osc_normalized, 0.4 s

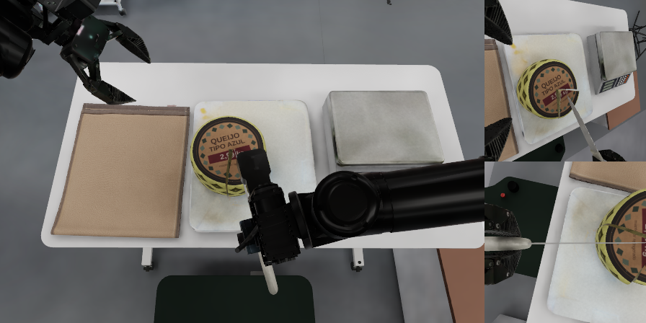R 263 -50 194, 5 2 -100, 25 -97 -1, 16. L 562 189 300, -12 -63 -76, -98 18 0, 94. Camera 170 -9 866, 37 0 -93, 2 -100 1

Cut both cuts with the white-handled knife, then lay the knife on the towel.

[0.097, -0.311, 0.000, 0.003, 0.006, 0.315, 1.00, 0.000, 0.000, 0.000, 0.000, 0.000, 0.000, -1.00]
